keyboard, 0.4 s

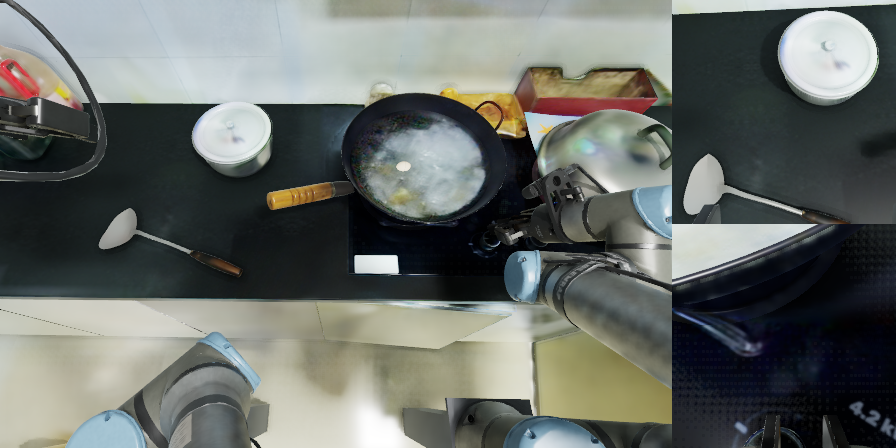R 356 683 335, -32 87 37, 84 8 53, 26. L -356 338 301, 3 88 48, 100 0 -5, 88. Camera 741, -1 89 45, 100 1 0

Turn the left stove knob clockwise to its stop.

R> a1 f2 w3 q2
